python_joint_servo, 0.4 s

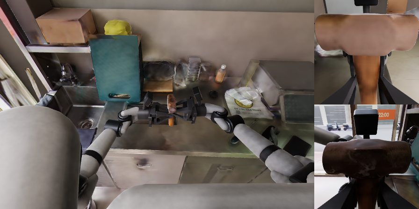R joints -8 28 -23 -84 28 -15 -72, 501 -6 186, 1 100 -1, 100 -1 -1, 28. L joints -5 21 -17 -79 21 -18 -78, 501 0 163, -1 -100 0, -100 1 0, 28. Torso joints 720. Base. Camera 65 63 660, 70 -1 -71, -1 -100 1
right.servo_j([-0.145, 0.493, -0.406, -1.475, 0.485, -0.269, -1.259])
right.gripper.move(0.028)
left.servo_j([-0.094, 0.361, -0.305, -1.380, 0.371, -0.306, -1.369])
left.gripper.move(0.028)
torso.move(0.720)
base.move(0.000, 0.000, 0.000)

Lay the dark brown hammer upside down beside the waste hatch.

right.servo_j([-0.145, 0.494, -0.405, -1.474, 0.487, -0.270, -1.259])
right.gripper.move(0.060)
left.servo_j([-0.096, 0.360, -0.306, -1.380, 0.358, -0.304, -1.364])
left.gripper.move(0.000)
